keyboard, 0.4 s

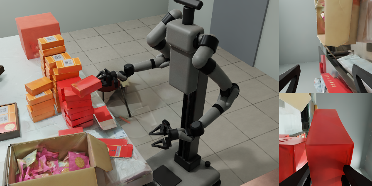R -265 1039 1640, -82 3 -57, -2 -100 -1, 39. L 67 1124 1221, -98 18 -12, 18 98 4, 79. Base. Camera 1369, 0 56 83, 100 0 0

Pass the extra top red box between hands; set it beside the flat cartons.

R> d31 r10 s41 q16 j1 x39 L> a12 r29 w15 e10 j1 x1
